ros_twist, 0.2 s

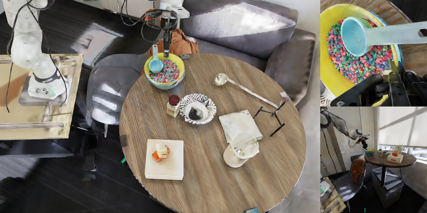R 635 -64 85, -7 -46 -88, 12 88 -47, 5. Camera 584 -793 840, 2 51 -86, 100 -3 0

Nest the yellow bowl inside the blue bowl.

twist: {linear: {x: 0.003, y: 0.005, z: 0.015}, angular: {x: -0.01, y: -0.01, z: -0.01}}
gripper: {position: 0.020}
